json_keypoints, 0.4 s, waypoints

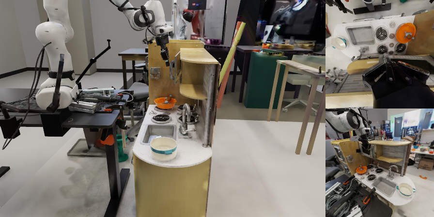R 576 130 354, 23 -1 -97, 6 100 0, 0. Camera 664 -1162 564, -8 93 -35, 100 9 0
{"arm": {"points": [548.2, 131.6, 470.2, 575.7, 120.1, 353.5, 576.9, 140.4, 353.5]}}

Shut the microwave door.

{"arm": {"points": [577.7, 127.6, 464.2, 602.3, 117.4, 346.8, 602.5, 137.4, 346.8]}}
